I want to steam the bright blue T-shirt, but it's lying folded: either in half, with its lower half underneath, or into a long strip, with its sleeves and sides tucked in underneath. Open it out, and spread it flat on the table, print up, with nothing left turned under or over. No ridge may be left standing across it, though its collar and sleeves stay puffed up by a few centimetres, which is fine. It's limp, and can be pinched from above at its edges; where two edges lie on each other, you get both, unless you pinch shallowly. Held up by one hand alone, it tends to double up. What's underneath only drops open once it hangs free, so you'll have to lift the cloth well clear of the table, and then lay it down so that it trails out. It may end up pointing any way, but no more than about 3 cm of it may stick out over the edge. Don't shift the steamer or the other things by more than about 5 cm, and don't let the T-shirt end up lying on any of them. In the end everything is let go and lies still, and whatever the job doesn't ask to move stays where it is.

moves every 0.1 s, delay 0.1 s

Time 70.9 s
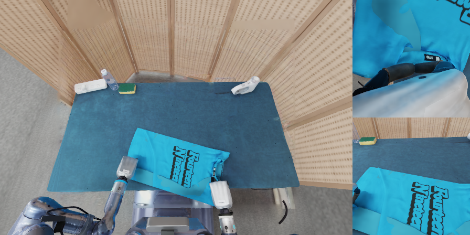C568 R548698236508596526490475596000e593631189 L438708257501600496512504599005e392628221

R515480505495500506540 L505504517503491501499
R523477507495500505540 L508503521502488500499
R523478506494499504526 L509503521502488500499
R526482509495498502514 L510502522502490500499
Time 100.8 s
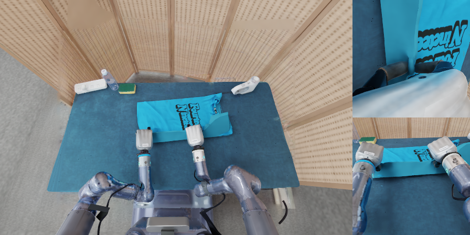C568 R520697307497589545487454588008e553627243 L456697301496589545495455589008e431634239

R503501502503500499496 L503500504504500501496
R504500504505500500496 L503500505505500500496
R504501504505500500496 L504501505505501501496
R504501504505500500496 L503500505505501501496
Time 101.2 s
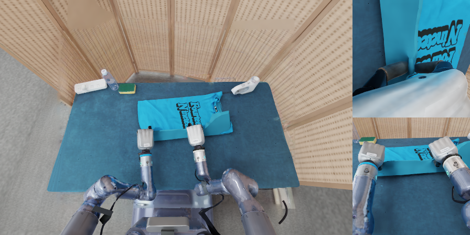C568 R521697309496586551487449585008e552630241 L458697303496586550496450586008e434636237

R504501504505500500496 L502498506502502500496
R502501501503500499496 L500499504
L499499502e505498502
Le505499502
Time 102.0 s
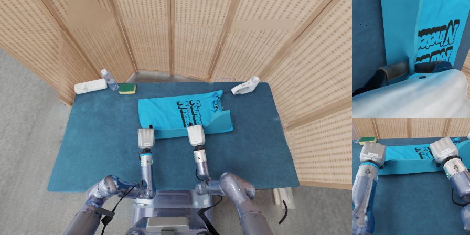C568 R522697310496584554487446583008e551633238 L458697305497586552497448585008e436635238

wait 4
L499497500500500500530
L499495500500500500530
R501501501 L495485503495503500518
R501503501 L492476506490506500505
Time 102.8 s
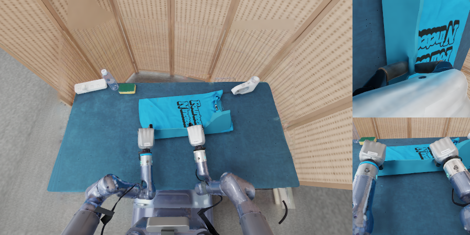C568 R522697310497584555487445583008e551633238 L459695304498588548500452588028e432630242

R500504500 L486474514489508500500
R500504499 L485479516487510500500
R500504499 L484491520487512502500
R500504500 L484499524489513503500
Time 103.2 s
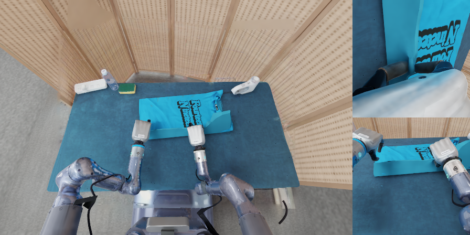C568 R522698310497584555487445583008e551634237 L454688310504595531514469594028e420612252

R500503500 L485503524489513504500
R500503500 L485502525489513504500
R500503500 L487510527489513504500
R500504499 L488518529490514505500
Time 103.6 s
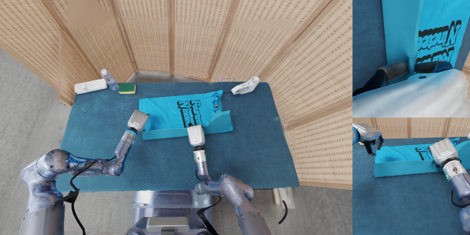C568 R522699310497584555487445583008e550635237 L450691319505599513533486593028e414598254

R500503499e504503496 L493513517494509504500
R500502500e505503497 L493515512497506505500
R500502500 L498521512495506502500
L497521512496505503500
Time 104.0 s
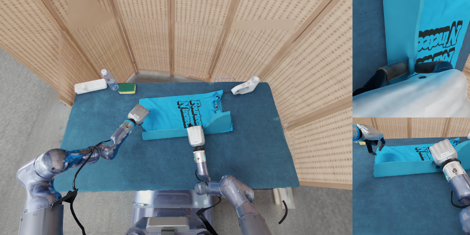C568 R522700310497584555487445583008e551635236 L448698326503600504545495589028e414598254

L497517510497505503500
L500510505498503501500
L497509502
L500510501
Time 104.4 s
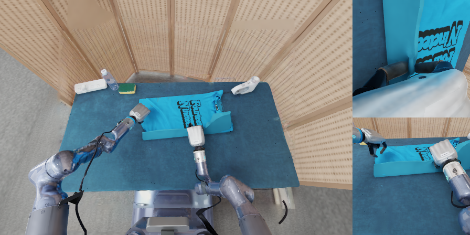C568 R522700310497584555487446583008e551635235 L448703329500600502549498587028e416604254

L499511500
L499509500499501501500
L499508500
L500507501
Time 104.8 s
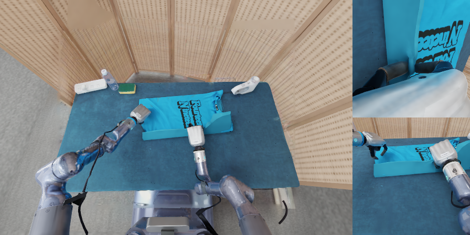C568 R522700310497584555487446583008e551636235 L447706329499600501549500587028e417607253

L500507501
L499507500
L499504500
L499502500
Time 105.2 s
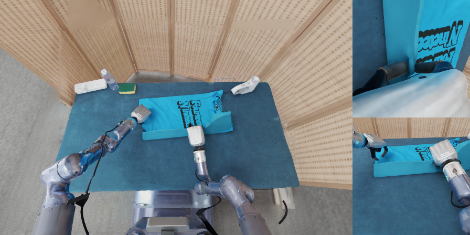C568 R522700310497584555487446583008e551636235 L448708329499600501550500587028e418609253

hold
hold
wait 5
L500502500
L500506500
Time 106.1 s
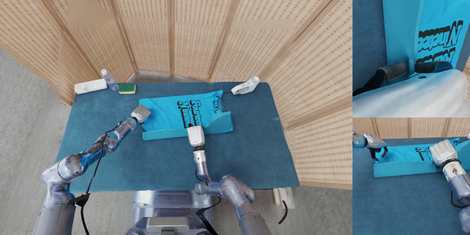C568 R522700310497584555487446583008e551636235 L447709329499600501549500587028e418611252

L500508499
L500508499
L500506500
L500505500
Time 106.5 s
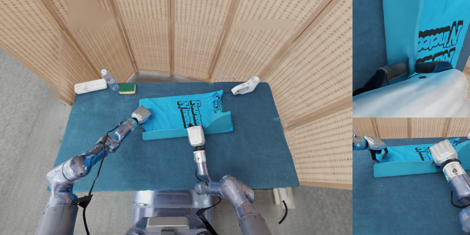C568 R522700310497584555487446583008e551636235 L447711329500600501549500587028e419613251

L500505499
L500504499
L500503499
L500502499
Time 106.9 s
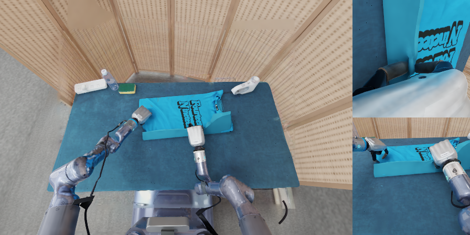C568 R522700310497584555487446583008e551636235 L448712329500600501549499587028e420615251

L500502498
L500502498
L500502498
L500503498
L500503498
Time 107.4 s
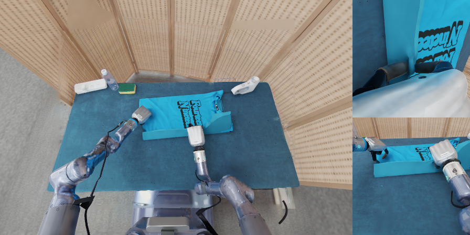C568 R522700310497584555487446583008e551636235 L448712330500600501549499587028e420615251

L500502498
L500501498
L500500498
hold
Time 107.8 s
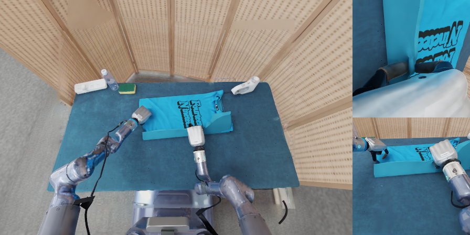C568 R522700310497584555487446583008e551636235 L448712329499600501549499587028e420615251

hold
hold
L500501499
R501496494
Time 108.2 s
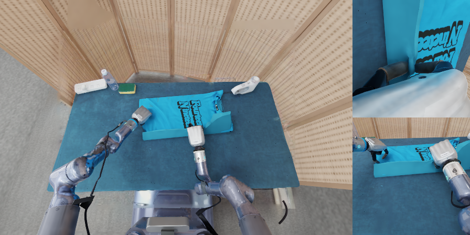C568 R522700310497584555487446583008e552635236 L448712329499600501549499587028e420615251

R501493488 L500501500
R501492485
R501493484
R501496484
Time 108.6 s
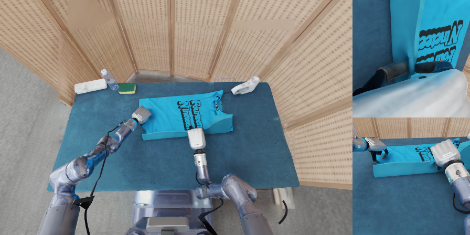C568 R523697304497584555487446583008e553635236 L448713329500600501549500587028e420615251

R502498483
R501499490
R501501492
R502501490 L500500500
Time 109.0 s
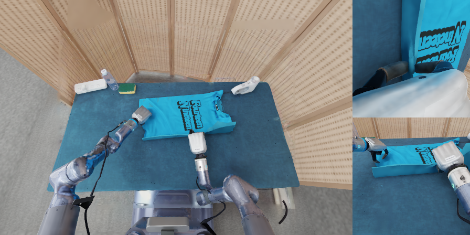C568 R523697299496584554487446583008e555635235 L448713329500600501549500587028e420615251

R502502489e506506492
R501501494e507504494
R501501495 L500499500
R501501495
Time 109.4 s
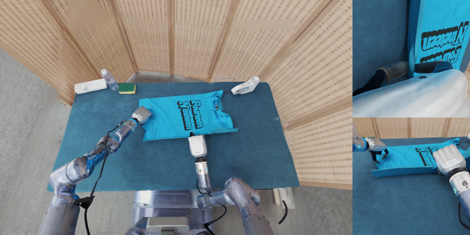C568 R523698296496584554487446583007e556637233 L448712329499600501549500587028e420615251

R501502494 L499500500
R501502493
R501502493
R501501496
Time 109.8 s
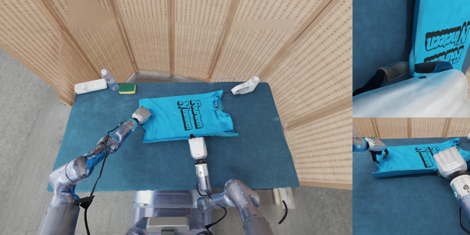C568 R523699293496584554487446583007e556638232 L448712329500600501549500587028e420615251

hold
hold
hold
hold
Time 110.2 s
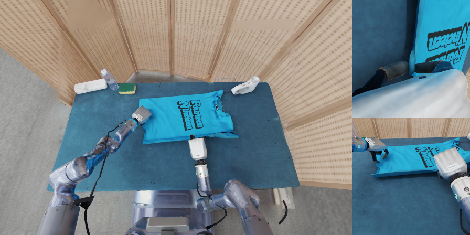C568 R523699293496584554487446583007e556638231 L448712329500600501549500587028e420614251

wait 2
R501499500500500500540 L499499500500500500529
R501499500500500500540 L499497500500500500529
R500499500500500500540 L499499498500500500515
R499499499500500500523 L500499498499500500505
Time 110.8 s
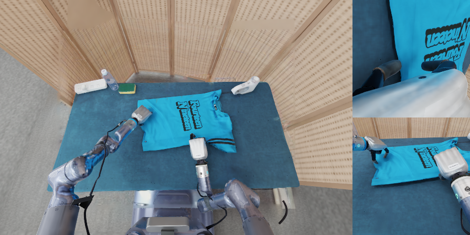C568 R524699293497584555487445583045e557638232 L448711329499600502550499587053e419613251

R499496499498500500511 L500494497
R499493498496500501500 L500490497
R501482498492501502500 L501477493
R503474496487501502500e526467524 L502466490502498499500
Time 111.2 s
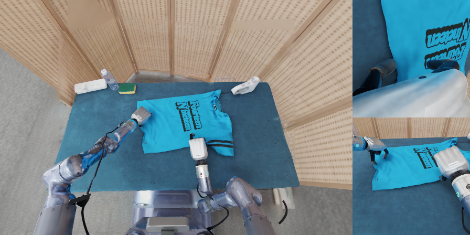C568 R524696291496588548488452587053e560633236 L447709325497600499551502586054e417608253

R513476495487500501500e533465519 L505466484502493497500
R523484493488500501500 L508471479501490497500
R522491493491500500500 L508479481500491497500
R525494492492499499500 L507481482501490498500
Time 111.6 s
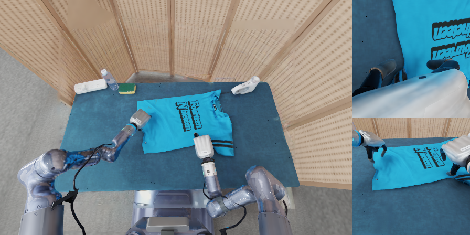C568 R531688288496594533488467594053e572620242 L450699316499600499542501591054e414596255

R530497488490498499500 L507483477501488499500
R534497488490499498500 L511484474501488499500
R533501488491499498500 L509488475502489499500
R533505487491498498500 L509493474501489499500
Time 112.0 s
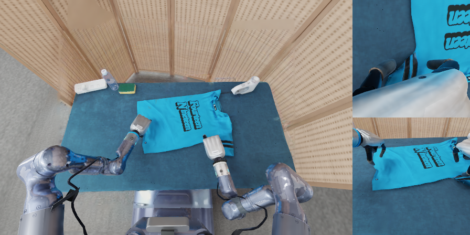C568 R543688283496598519486480597053e581608242 L453694305500600500528500596054e419594256

R530505487492498498500 L508496475500490500500
R528508487493498498500 L507501477501491500500
R528513486493498499500 L505507477501492499500
R528515487493499498500 L504510475501492500500
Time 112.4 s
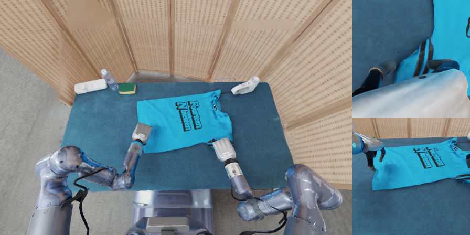C568 R555692278498600508484491598053e588600240 L456695295500600500515500599054e424599257

R526517489494499498500 L503512478501493500500
R521518491495498499500 L504514481500495500500
R518516491496498499500 L502512485500495500500
R510510494 L501506491501496500500
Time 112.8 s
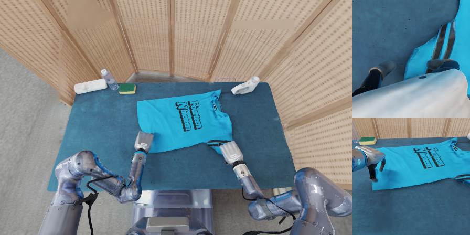C568 R565699274499600501482499598053e591599238 L458701286500600499508501600054e428608255

R506510497 L499507496
R503512498 L499508498
R502512497 L499508498
R501509497 L500506499
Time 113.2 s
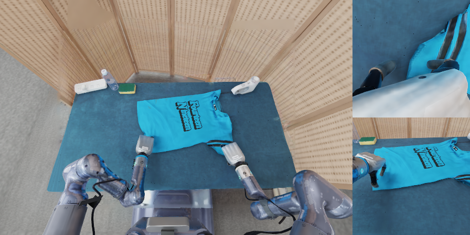C568 R568703273500600501482499598053e591601236 L458705283500600499506501600054e429613253

R501507498 L499504500
R501507498 L499503500
R501507498 L499503501
R500507498 L499503501
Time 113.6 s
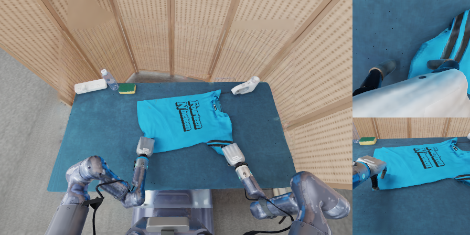C568 R569706273500600501482499598053e591604236 L458707282500600499506501600054e430616252

R500506498 L499503501
R499504498 L499501501
R499502499 L499498502
L498497503
